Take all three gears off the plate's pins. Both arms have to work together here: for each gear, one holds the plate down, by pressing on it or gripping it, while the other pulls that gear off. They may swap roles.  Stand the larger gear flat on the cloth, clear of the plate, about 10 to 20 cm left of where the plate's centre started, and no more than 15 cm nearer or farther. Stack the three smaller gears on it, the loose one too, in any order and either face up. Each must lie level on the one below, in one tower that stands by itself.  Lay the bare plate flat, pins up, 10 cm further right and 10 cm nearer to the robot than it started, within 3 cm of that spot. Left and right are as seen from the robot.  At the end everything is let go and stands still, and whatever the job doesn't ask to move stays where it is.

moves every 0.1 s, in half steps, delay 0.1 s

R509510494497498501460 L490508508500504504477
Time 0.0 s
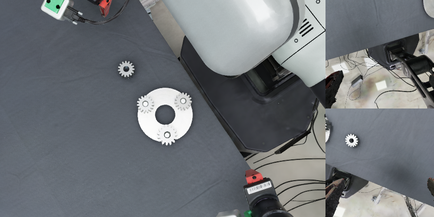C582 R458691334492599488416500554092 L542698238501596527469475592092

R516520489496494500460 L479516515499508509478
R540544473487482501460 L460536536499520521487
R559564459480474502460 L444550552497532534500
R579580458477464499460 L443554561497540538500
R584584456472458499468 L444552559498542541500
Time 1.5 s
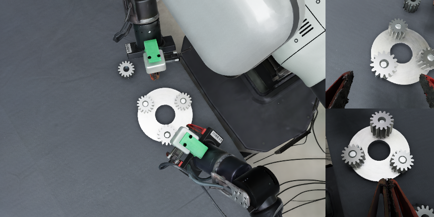C582 R493731303513572432402498480000 L505728268444571543560499580070

R520508494 L487510509
R510502499 L494506501
R504498500 L499504497
L499504497
L499504497
L499504497
L499504497
hold
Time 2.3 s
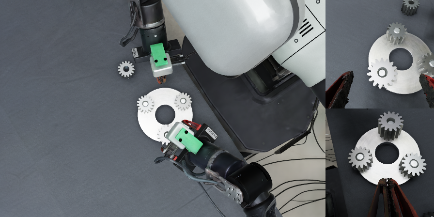C582 R496732302515571431402499478000 L503729270444570544561500579070

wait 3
R502514489 L492510505
R505528477 L487518509
R506558475 L481540514
R508576477 L479558518
R505574492 L487562513
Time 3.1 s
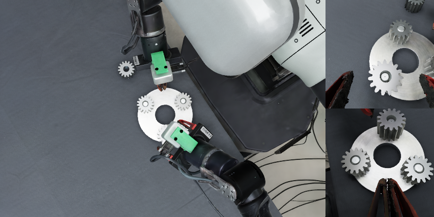C582 R497739298515570430402499479000 L500735271443570543561500579070

R506556499 L495552508
R506538502 L500536504
R503532502 L502524501
R502524504 L500510504
R496524510509502501500
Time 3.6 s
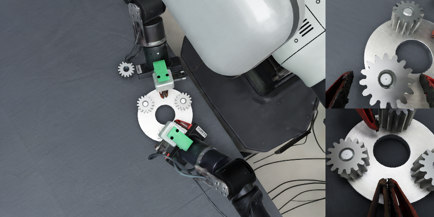C582 R498748296516568428403499478000 L499745272444570544561500579070

R495524511509502501500
R494524513509502501500
R494522513509502501500
R496522514509502501500
R494522513509502501500
R494522513509502501500
R496522514509502501500 L500500500500500500465
R497522512510502499500 L500500500500500500465
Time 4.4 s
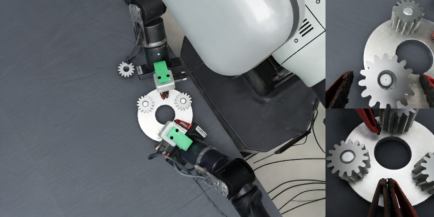C582 R498748296516567428403499477000 L499746272444570544561500579064

R497522512510502499500 L500500500500500500478
R494522513509502501500 L500500500501500498486
R494522513509504501500 L500498500500500500486
R494522513509504501500 L500498500500500500486
R494522513509502501500 L496484502
R496522514509502501500 L491468506
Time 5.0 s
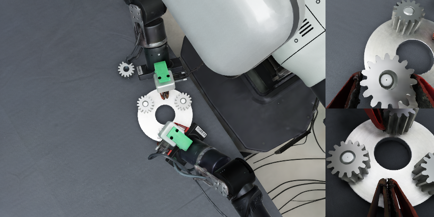C582 R498748295516568428403499478000 L499746272444570544561500579051

R496522514510502499500 L493448507
R496522514510502499500 L492430509
R496522514509502501500 L490432479501504506490
R496522514509502501500 L486442447
R494504520509502501500 L485474419
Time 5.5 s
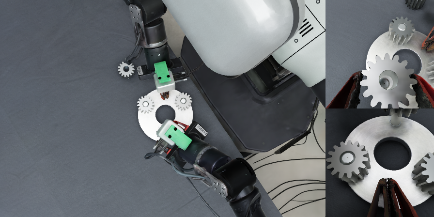C582 R498748295516568428403499478000 L499737271446572544562498579051

R492488528509502501500 L486504413
R471456550506502499500 L490524418
R448428564 L489522427
R409436577 L489514439
R381456583503502507500 L489512446
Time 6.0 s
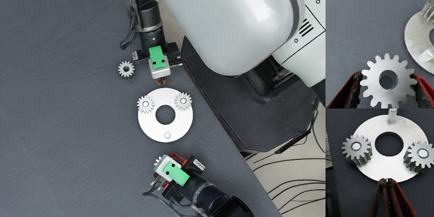C582 R495739304518569430403503477000 L497741252446572543562499579051

R380478578506504509500 L488506459
R390486570506506509500 L487502468
R421492550505506508500 L488494481
R443498535504506505500 L490492486
R470500517 L489488495
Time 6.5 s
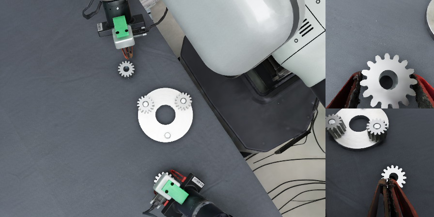C582 R476733318516570431402501478000 L497745243446572543561499579051

R484500506 L489486498
R493500503 L490484501
R496500500 L490484501
L489484502
L489484502
L492488502
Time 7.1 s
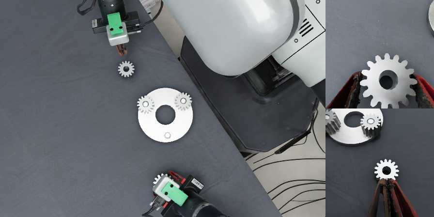C582 R473733320515571431402500479000 L496745243445572543561500579051

L496492502
L498496503
L500496504
L499498502
hold
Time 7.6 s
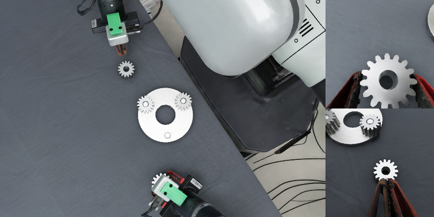C582 R473733319515571431402500479000 L496744243444571543562500579051

hold
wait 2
R502506489500500500540 L501504498
R503512476500500500540 L501508498
R508534458500498500540 L501514498
R511552445497498501532 L503520499
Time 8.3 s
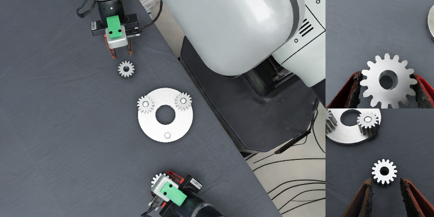C582 R472736318514572432402500479036 L495744243444571543561500579051

R514560459497498501519 L502520504
R517560480498498496508 L502518504
R515546495 L502514504
R511534502 L502512504
R509516501 L502508504
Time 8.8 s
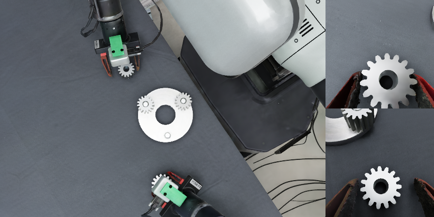C582 R472748312514571431402500479061 L495747242444571543561500579051

R508506498 L501506503
R506500499 L502506504
R506500499 L502506504
R506500499 L502504504
R504500500
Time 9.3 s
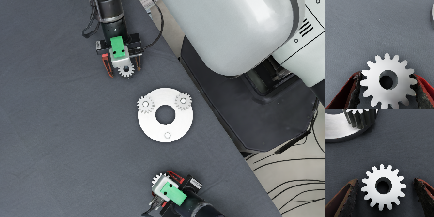C582 R473749312515571431402500479061 L496747243444571543561500579051

hold
hold
hold
hold
R500500500500500500467 L500500500500500500518
R500500500500500500467 L500500500500500500518
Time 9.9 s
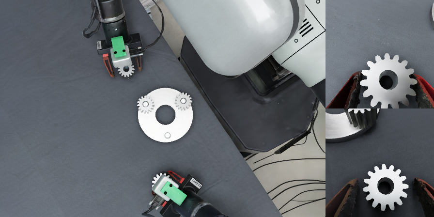C582 R474749312515571431402500479055 L496747243444571544562500579052

R500500500500500500479 L502504497501498498514
R498500499500500500487 L503504495
R498500499500500500487 L503504495
R500500500500500500487 L503504495
L502504497
R500484500 L502492497
R500466500 L501480498
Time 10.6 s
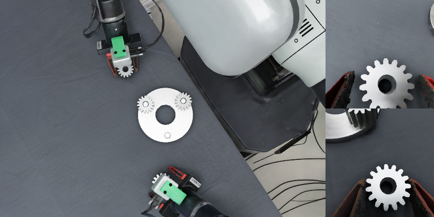C582 R474749312515571431402500479042 L495747244444570544562500579068

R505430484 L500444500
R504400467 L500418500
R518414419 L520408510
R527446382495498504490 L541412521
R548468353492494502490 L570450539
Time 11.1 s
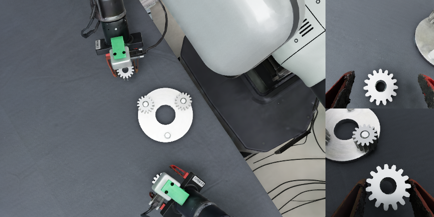C582 R475737306512574434402500482042 L497732246444570545561499579068

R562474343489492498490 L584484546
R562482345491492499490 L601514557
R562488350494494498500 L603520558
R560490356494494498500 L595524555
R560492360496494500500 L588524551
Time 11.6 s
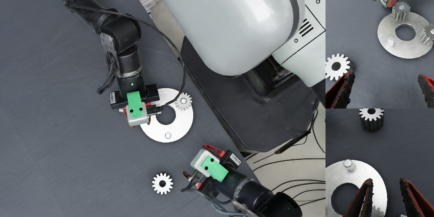C582 R485735274513572432402500481029 L517729257443569544561501579068

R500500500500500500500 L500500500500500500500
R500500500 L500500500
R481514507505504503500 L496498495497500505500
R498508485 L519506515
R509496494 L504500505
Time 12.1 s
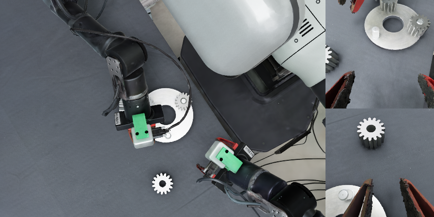C582 R487736265512572432402499481029 L523731260443570543561501579068

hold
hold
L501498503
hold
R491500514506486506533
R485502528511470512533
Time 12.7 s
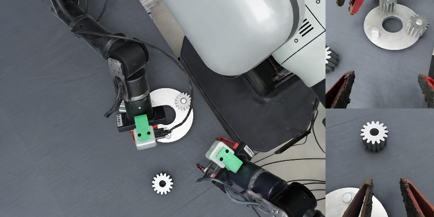C582 R488735265514573433403499478035 L523731260443569544561501579068

R473498535514456519521
R465498537518448523500
R463496533520446524500
R463496529520446524500
R467496526519446526500
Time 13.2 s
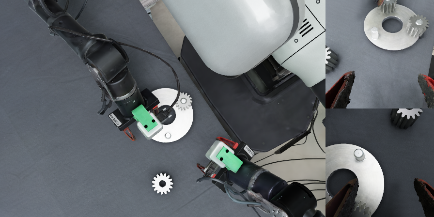C582 R485736275528585455424491436061 L523731260443569544561501579068

R471496524519446526500
R478494524520444524500
R480494525520442524500
R477496528520442524500
R477496533520442524500
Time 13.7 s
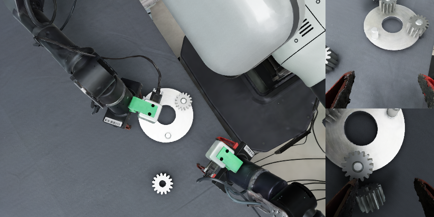C582 R478736284523596486469494405061 L523731260443569544561501579068

R482498529514462516500
R489498521506480509500
R491500514502492504500
R497500505
hold
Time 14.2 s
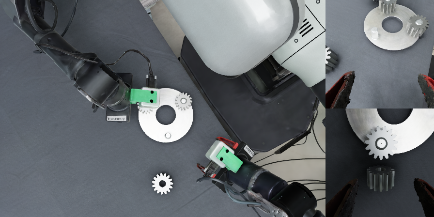C582 R475736289514599499494500400061 L523731260443569544561501579068

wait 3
R491516506
R484530511502498501500
R486552510
R492566509
R502556508
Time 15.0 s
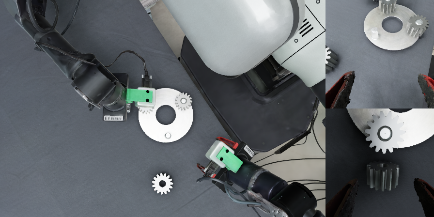C582 R472741289513599499496500400061 L523731260443569544561501579068

R505542508
R505522503
R503510502
R503504499
R501504498
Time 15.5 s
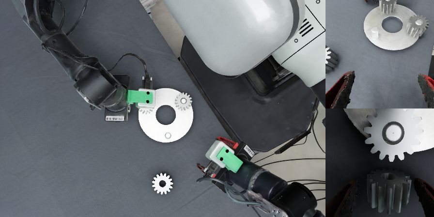C582 R472748291514599500495501400061 L523731260443569544561501579068

R501504498
R501504498
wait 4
R500500500500498500467
R500500500500498500467
R500500500500500500479
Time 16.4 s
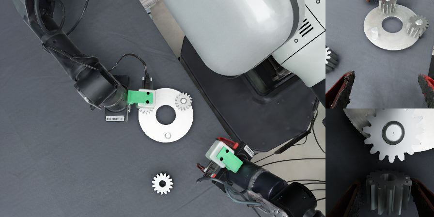C582 R472748290514599500495500400046 L523731260443569544561501579068

R500500500500500500487
R500500500500500500486
R500500500500500500487
R500484500
R500468500
R498442499497502493490
R493422496494504491490
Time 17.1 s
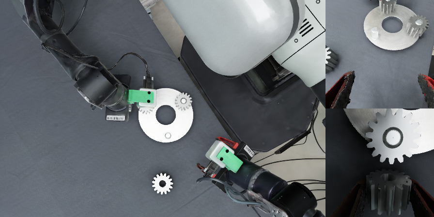C582 R474745291516599500494501400042 L523731260443569544561501579068

R475434498484518476490
R463454503478528460490
R447478516479536454490
R442494520482540453490
R451508518481540452490
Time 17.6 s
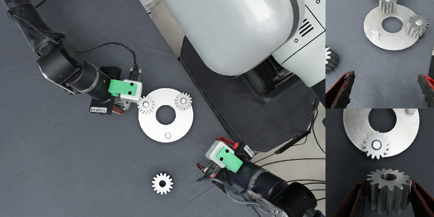C582 R472734290544587480477490403042 L523731260443569544561501579068

R465520518482538451490
R480528516483538449490
R493532512484538447490
R501534510485534448490
R505536508486532451490
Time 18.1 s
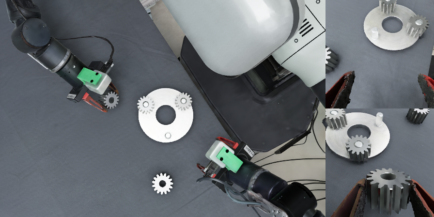C582 R465738290565556449446488417042 L523731260443569544561501579068

R505538503487528454490
R508540503487526456490
R512534500495516471490
R515526498499506483490
R515506495498500492490
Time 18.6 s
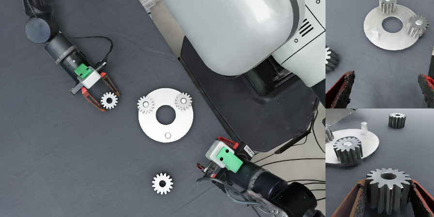C582 R465746291566530431428499431042 L523731260443569544561501579068

R509496494
R506492494
R506490494
R506490494
R505492496
R503492495
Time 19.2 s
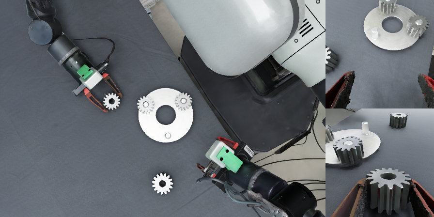C582 R466747291566528431428500431042 L523731260443569544561501579068

R502494497
R501496498
hold
hold
hold
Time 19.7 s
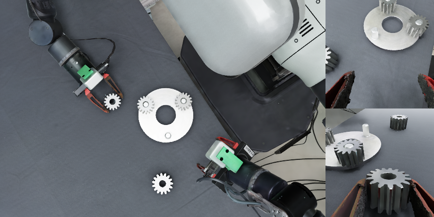C582 R467747291567527431428500431042 L523731260443569544561501579068

R498498499500500500520 L500498500
R500498500500500500520 L501496503
R500502500499500502515 L501494506
R499506502 L501492506
R490496512 L499490509
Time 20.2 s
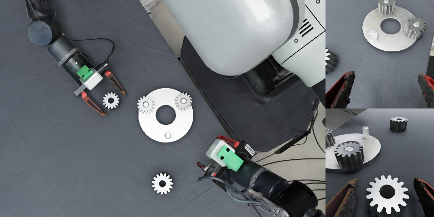C582 R467746290567527431428500430060 L523730261443569544562500579068

R482484522 L500486512
R472472530508510505500 L499482513
R463468533517520511500 L497480517
R469472530521526516500 L495478518
R475480524524530518500 L497478519
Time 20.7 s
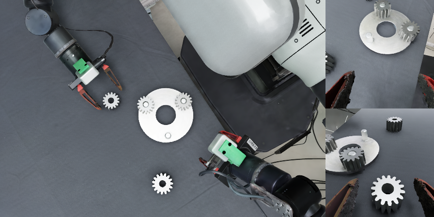C582 R464741293561534428423504437061 L524727264444570544561500579068

R487482518520526517500 L497480519
R491484511514520516500 L497484517
R493488507510516514500 L497486517
R494488506511514512500 L498488515498500499500
R495488504511516512500 L498492515
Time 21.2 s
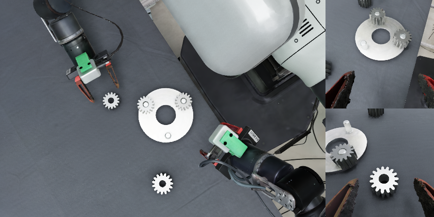C582 R462738296541552425411507455061 L524723268444570543561500579068

R496488502512516515500 L496492514
R501486503516520515500 L495494511
R503482502521524516500 L498496511
R510476499516518515500 L498498506
R515476495511512512500 L500500504
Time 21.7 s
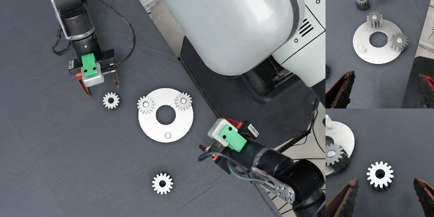C582 R461736297521568430403504475061 L523722270444570543561501579068

R513484494503506507500
R507490493
hold
hold
hold
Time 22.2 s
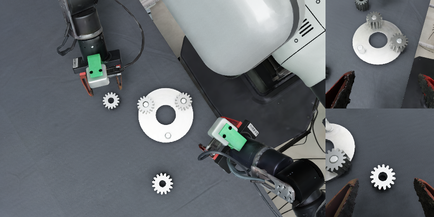C582 R463733296515571431402501479061 L523722271444570543561501579068

R503510492
R506516483
R513540473
R516562467
R517568480
R517562492
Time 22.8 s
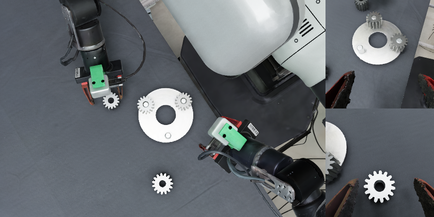C582 R463741292513571431402499480061 L523722271444570543561500579068

R512544500
R508532503
R507516500
R503508502
hold
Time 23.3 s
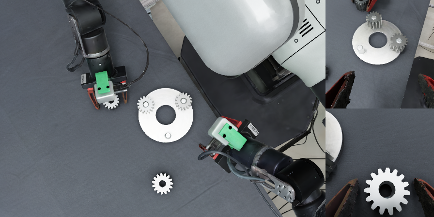C582 R465749291514571431402500480061 L523722271444570543561500579068

hold
hold
R500502500500500500467
R500502500500500500467
R500502500500500500479
R500502500500500500487
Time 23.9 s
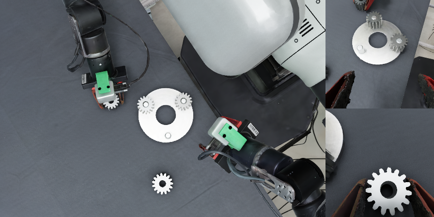C582 R465749291515571431402500479042 L523722271444570543561500579068

R500502500500500500487
R500502500500500500487
R500482500
R500462500
R524440466
R543422425
R573436385493494500490
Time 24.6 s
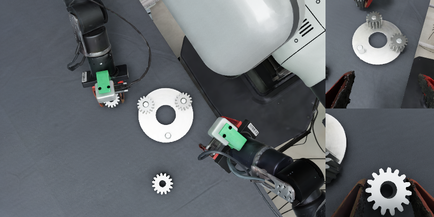C582 R466745290513574434402501482042 L523722271444570543561500579068

R595454361490492501490
R603470357491492499490
R609472358492492497490
R595472376492492497490
R585472393491492499490
